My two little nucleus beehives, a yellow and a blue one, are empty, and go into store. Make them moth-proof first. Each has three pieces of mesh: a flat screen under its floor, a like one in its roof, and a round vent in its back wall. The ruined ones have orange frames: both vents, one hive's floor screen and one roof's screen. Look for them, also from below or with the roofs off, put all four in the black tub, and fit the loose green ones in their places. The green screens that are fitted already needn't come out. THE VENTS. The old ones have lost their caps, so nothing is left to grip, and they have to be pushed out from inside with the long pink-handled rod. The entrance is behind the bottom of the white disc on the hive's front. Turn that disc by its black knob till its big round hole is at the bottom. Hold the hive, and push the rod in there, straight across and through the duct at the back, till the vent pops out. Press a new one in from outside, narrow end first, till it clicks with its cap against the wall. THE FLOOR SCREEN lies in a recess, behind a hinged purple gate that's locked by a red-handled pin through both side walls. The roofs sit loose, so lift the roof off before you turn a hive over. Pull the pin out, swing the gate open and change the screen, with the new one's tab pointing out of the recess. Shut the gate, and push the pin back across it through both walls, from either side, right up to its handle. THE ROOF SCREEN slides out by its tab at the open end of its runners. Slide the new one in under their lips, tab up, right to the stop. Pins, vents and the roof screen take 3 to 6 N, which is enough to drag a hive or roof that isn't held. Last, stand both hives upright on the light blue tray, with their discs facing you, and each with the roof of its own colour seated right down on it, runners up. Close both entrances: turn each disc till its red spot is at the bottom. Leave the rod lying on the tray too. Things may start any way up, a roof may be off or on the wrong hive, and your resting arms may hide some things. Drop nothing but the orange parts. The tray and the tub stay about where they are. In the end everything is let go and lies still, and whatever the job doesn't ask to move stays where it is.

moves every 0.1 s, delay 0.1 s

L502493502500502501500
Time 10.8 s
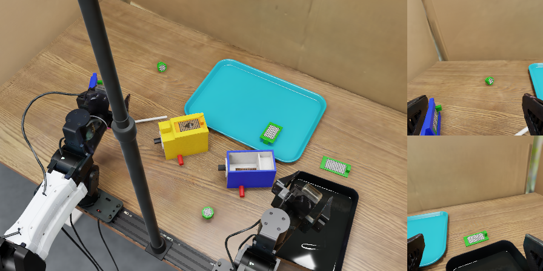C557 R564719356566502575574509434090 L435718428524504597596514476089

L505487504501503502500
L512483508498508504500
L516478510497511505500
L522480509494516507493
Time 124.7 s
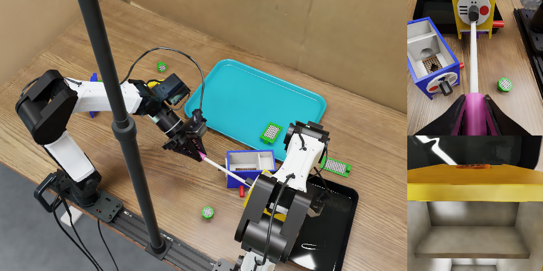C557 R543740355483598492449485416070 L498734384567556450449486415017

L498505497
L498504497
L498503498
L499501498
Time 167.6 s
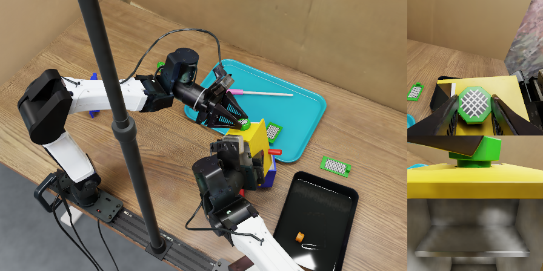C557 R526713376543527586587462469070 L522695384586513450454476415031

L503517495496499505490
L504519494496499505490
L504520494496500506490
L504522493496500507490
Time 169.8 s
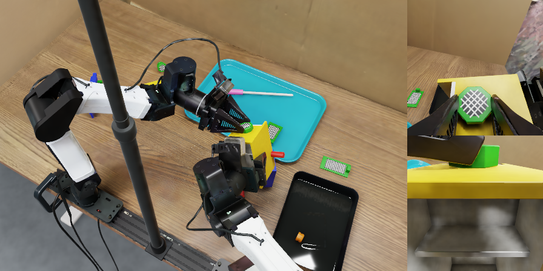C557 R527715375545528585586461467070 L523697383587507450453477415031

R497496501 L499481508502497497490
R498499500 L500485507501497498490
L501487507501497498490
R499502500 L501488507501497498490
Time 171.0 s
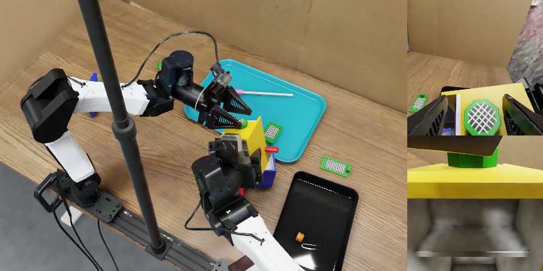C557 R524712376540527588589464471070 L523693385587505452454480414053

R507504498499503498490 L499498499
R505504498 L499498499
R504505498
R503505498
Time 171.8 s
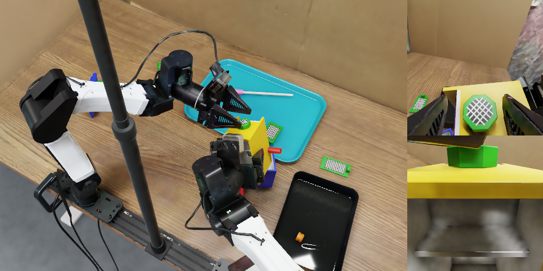C557 R525713376542527586587463468070 L523692385588505452454480414053

R499502499 L488495506503501499500
R503492502500503504490 L482494509
R507483504501506508490 L478492510503502499500
R504473510502507514490 L477502511503498500500
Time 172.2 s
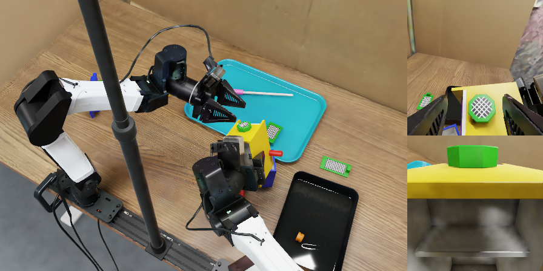C557 R527715375544530584586460469070 L519691389589505454456481412053

R497463517504506520490 L477514511503494502500
R493464522503506525490 L482523502505491503505
R492468525501507528490 L488531496507489504505
R490473528501508530490 L492528499510485502507
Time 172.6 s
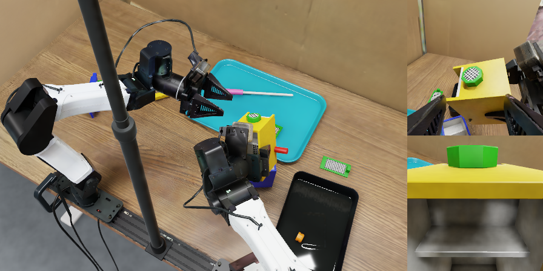C557 R529708378548540578587469462070 L512690393592506461462485409056

R489476531501508532490 L494526505513481500505
R488481533501508532490 L495528507513479501507
R488484534500508531490 L495530509513478502505
R487488536500507531490 L494532510512477503507
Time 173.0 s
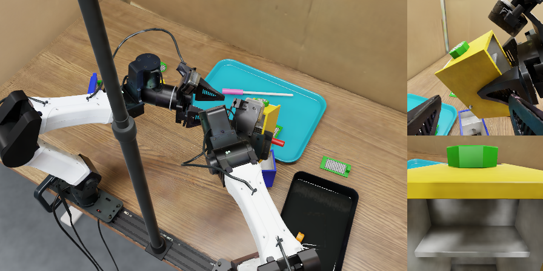C557 R529704386544557569588488453070 L509694394598508480480497402065

R487490537499507531490 L493532511512476503505
R486492538499507530490 L492532512512476503506
R486493539498507530490 L491533513511476504500
R485496540498507530490 L491534514511475504507
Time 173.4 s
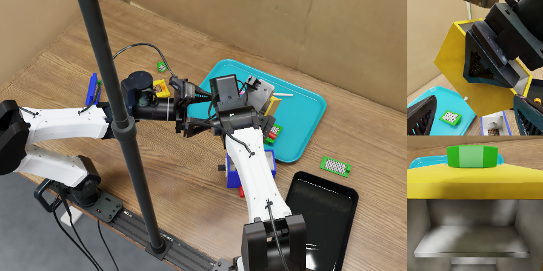C557 R528704395535572561583507444070 L506699396600507504503510401074

R486498541498508530490 L490534513511475505505
R485503543498508530490 L489539514511474507507
R485506545498507530490 L489543516511474509505
R482508545499505528490 L487542516511474509507
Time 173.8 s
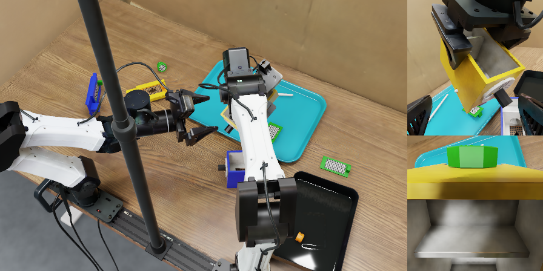C557 R527707409519584551571524434070 L504704399595503530528523407084

R479507544499503526490 L486543515510474509505
R480501531501501520490 L488537511508481509500
R480505522500499516490 L488535511507482510500
R482507515499498512490 L488531509508483509500
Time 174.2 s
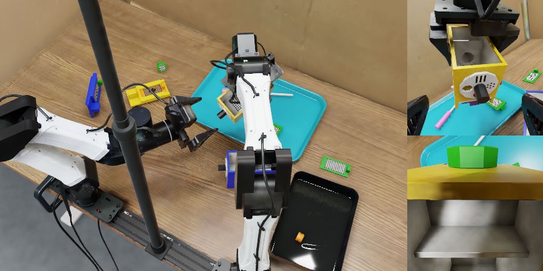C557 R524712418508588547563532430070 L501709402588500548545530416088

R484507514499498510490 L490531506507485509500
R487503511500498508490 L491533506505487509500
R490497509501499507490 L494531505503488508500
R491492509502499506490 L496524505502492507500
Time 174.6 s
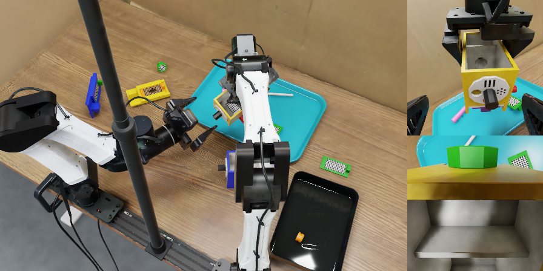C557 R522716420503590544562533429070 L500711405580495560558534426088

R492491509503499505490 L497519504501494507500
R492492508503499505490 L498511503501497505500
R493493508502499505490 L500509503501498505500
R494494507502499504490 L502506503501499504500
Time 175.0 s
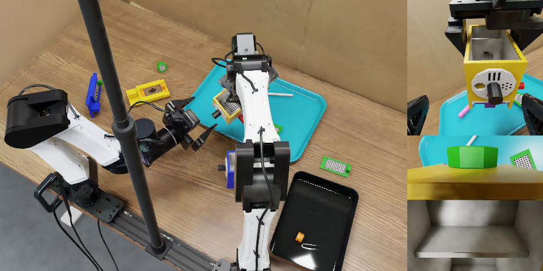C557 R521715420501589545562535429070 L499713406576496565562535430088

R496496504501499503490 L503504503501499503500
R498499501 L503503504501498503500
L503505503501499503500
L502508502501499504500
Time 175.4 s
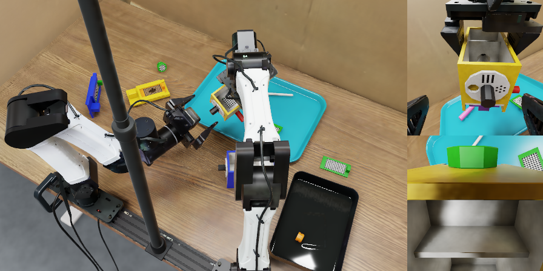C557 R520714422498589546561538430070 L500711407575494565563535431088

L502510501501499505500
L502509501501499504500
L502509501501500504500
L502509500501500504500
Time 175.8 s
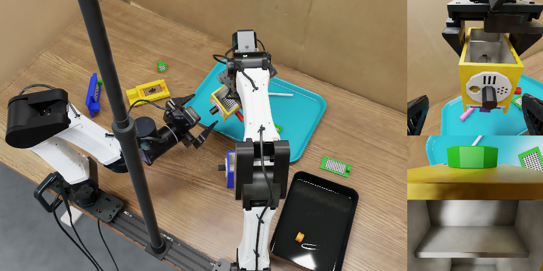C557 R520714422497589546561538430070 L500711408575494566563535431088

L501507500501500504500
L500505500
L500503500
L500503500
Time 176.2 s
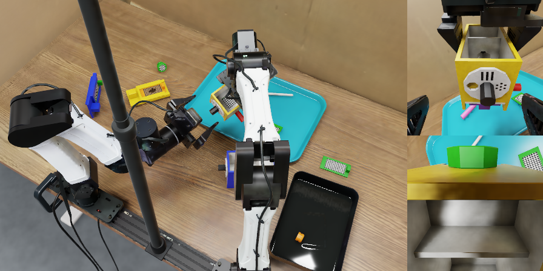C557 R520714422497589546561538430070 L500713408575495566563538432088

L500503500
L500503500
L500502500
hold
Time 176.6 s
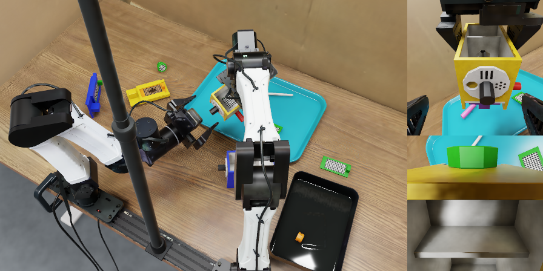C557 R520714422497589546561538430070 L500713408575496566562538432088

hold
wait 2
L502501499499501500500
L505502499
L508503501
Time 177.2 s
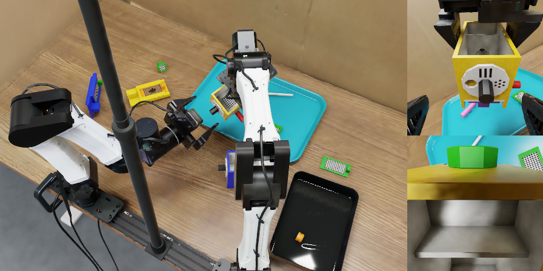C557 R520714422497589546561538430070 L500714408575497566562539432088

L510503503499501500500
L509499503
L509497503
L510498502499501499500
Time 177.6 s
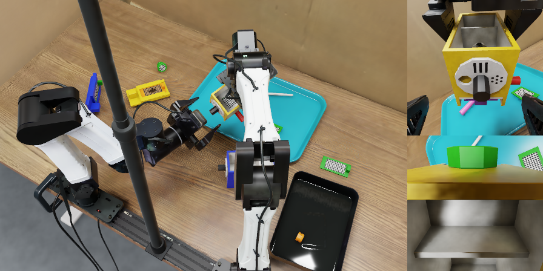C557 R520714422497589546561538430070 L502716409574499567561540432088

L510498502
L508497501
L507499501
L507499501499501499500
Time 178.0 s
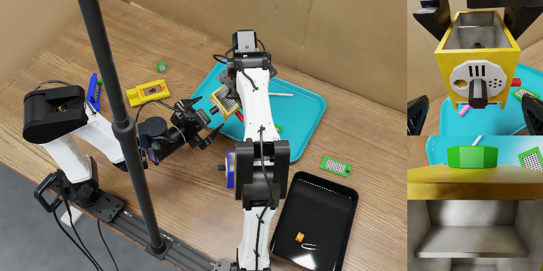C557 R520714422497589546561538430070 L504717410574501567561540432088

L506497500
L505495499
L504497499
L504497499
